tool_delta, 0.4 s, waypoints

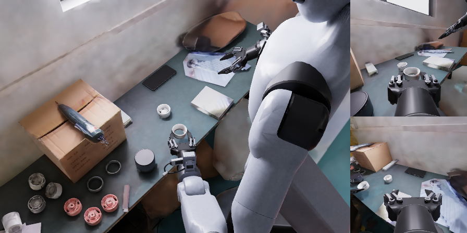R 183 829 1042, -80 58 14, 18 1 98, 90. L 16 935 783, -12 17 98, 99 4 12, 55. Camera 1018, 0 74 68, 100 0 0

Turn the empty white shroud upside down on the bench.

L521547548494501534490
